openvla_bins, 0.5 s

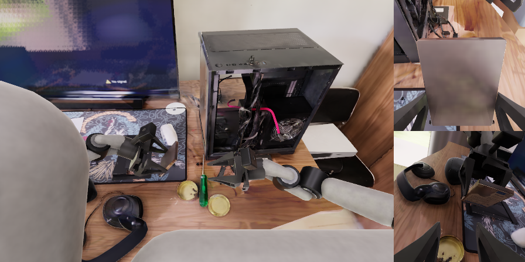R 41 110 529, -99 8 11, -3 -89 46, 38. L -99 90 593, 85 37 38, 2 70 -71, 70. Base. Camera 616, 0 -70 -71

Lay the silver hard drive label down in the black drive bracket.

127 134 133 160 156 102 107 99 117 157 123 92 163 164 128 128 128
